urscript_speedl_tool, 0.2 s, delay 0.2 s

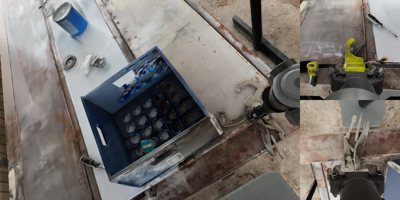R 38 813 299, -22 96 19, -90 -12 -41, 84. L -694 799 -103, -28 83 48, 88 1 48, 88. Camera 863, -39 81 44, 90 44 0

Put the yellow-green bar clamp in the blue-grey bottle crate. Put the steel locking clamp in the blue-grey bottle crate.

speedl(in_tool([0.001, -0.003, 0.006, 0.00, 0.00, 0.00]), a=5) # right
rq_move(14) # right
speedl(in_tool([0.000, -0.001, 0.050, 0.00, 0.00, 0.00]), a=5) # left
rq_move(3) # left
